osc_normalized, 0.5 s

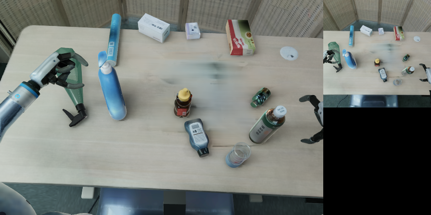R 339 -358 195, 26 62 -74, 93 6 37, 102, tips -50 64 131, -57 155 130, -60 81 85, -71 68 75, -75 71 47. L 435 291 219, 4 -96 -27, 98 -1 19, 57, tips -10 84 127, 3 134 140, 8 93 80, 28 73 79, 50 83 86. Camera 13 23 848, 46 3 -89, 7 -100 0

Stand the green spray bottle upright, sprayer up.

[0.000, 0.000, 0.000, 0.000, 0.000, 0.000, -1.00, 0.000, 0.000, 0.000, 0.000, 0.000, 0.000, 0.000, 0.000, 0.000, 0.000, 0.000, 0.000, 0.000, 0.000, 0.000, -0.056, 0.062, -0.115, 0.529, -0.151, -0.203, -0.31, 0.000, 0.000, 0.000, 0.000, 0.000, 0.000, 0.000, 0.000, 0.000, 0.000, 0.000, 0.000, 0.000, 0.000, 0.000]
